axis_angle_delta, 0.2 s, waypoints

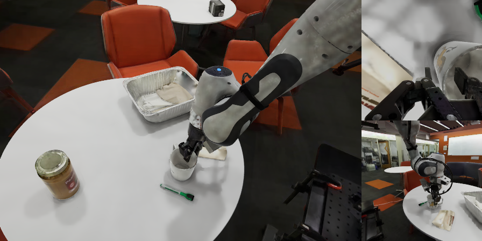R 585 25 68, 4 12 -99, 34 93 12, 39. Camera 424 477 729, 30 -63 -72, -86 -51 8

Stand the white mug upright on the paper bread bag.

position: -0.1 -0.2 0.1; rotation: -0.75 0.58 -0.33 0.1; gripper: 3.9
